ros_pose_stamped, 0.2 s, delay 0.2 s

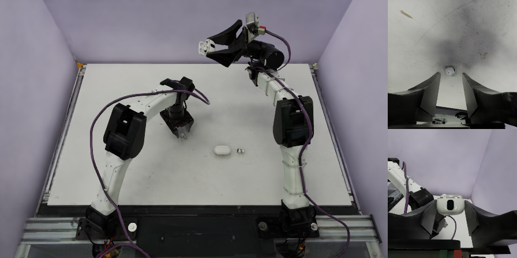R 482 -48 373, -2 94 33, 99 -3 16, 54. L 376 59 25, 7 3 -100, 53 -85 1, 43. Camera -169 6 949, 52 0 -86, -1 -100 -1
right_pose: {position: {x: 0.4819, y: -0.0483, z: 0.3732}, orientation: {x: -0.368, y: -0.445, z: -0.618, w: 0.534}}
right_gripper: {position: 0.0537}
left_pose: {position: {x: 0.3760, y: 0.0594, z: 0.0250}, orientation: {x: -0.961, y: -0.275, z: -0.036, w: 0.006}}
left_gripper: {position: 0.0430}

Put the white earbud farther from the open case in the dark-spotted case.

right_pose: {position: {x: 0.4809, y: -0.0485, z: 0.3752}, orientation: {x: -0.368, y: -0.444, z: -0.618, w: 0.534}}
right_gripper: {position: 0.0124}
left_pose: {position: {x: 0.3750, y: 0.0609, z: 0.0157}, orientation: {x: -0.962, y: -0.271, z: -0.029, w: 0.009}}
left_gripper: {position: 0.0434}
